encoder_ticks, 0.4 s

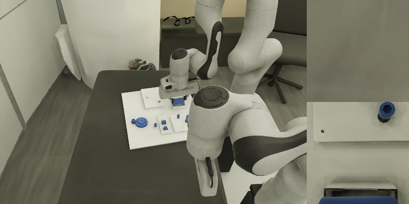R joints -64 14 42 -165 -55 166 -22, 299 -294 59, -6 -1 -100, 99 14 -7, 57. L joints -1 -37 -1 -160 1 119 44, 318 245 304, -6 3 -100, -1 -100 -3, 77. Camera 469 584 919, -3 -71 -71, -100 4 0
1318,2205,2523,172,1423,3938,1801,57,2039,1625,2039,232,2058,3401,2549,77

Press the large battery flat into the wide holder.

1322,2220,2522,183,1416,3928,1807,47,2039,1625,2039,232,2058,3401,2549,77
